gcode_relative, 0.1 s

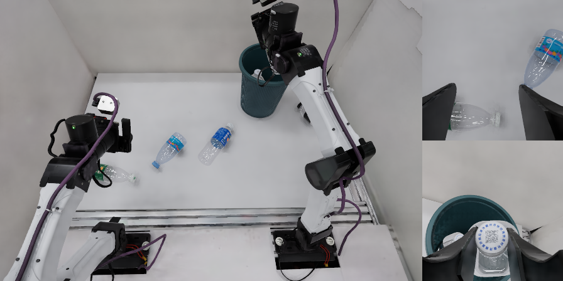R 531 -183 434, 99 -2 -16, 5 -90 43, 28. L 288 283 245, 86 -9 -51, -14 -99 -6, 67. Camera -108 11 854, 52 -2 -86, -2 -100 1

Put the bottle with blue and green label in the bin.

T1 G91 G1 X5.3 Y-8.4 Z-5.5 A1.8 B0.4 C-0.8 S0.0
T2 G91 G1 X0.0 Y0.0 Z0.0 A0.0 B0.0 C0.0 S66.1
